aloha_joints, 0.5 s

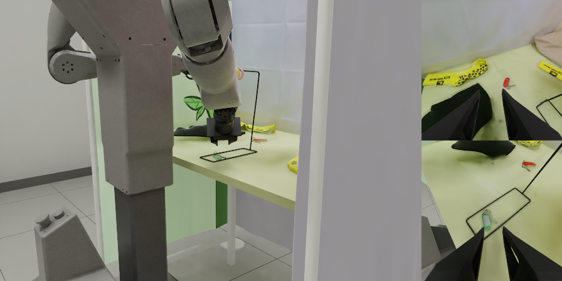R joints 30 -44 31 111 -8 -15 10, 244 -114 63, 43 58 -69, 81 -59 1, 35. L joints -20 11 -9 -112 1 32 11, 484 136 187, 78 -31 -54, -37 -93 0, 41. Camera -518 -1061 338, 59 78 -22, 80 -60 -1
[-0.345, 0.200, -0.163, -1.948, 0.017, 0.560, 0.193, 0.46, 0.530, -0.763, 0.541, 1.937, -0.139, -0.264, 0.167, 0.38]

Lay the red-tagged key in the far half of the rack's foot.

[-0.011, 0.270, -0.423, -1.581, -0.055, 0.585, 0.423, 0.47, 0.717, -0.910, 0.348, 1.992, -0.279, -0.131, 0.109, 0.40]
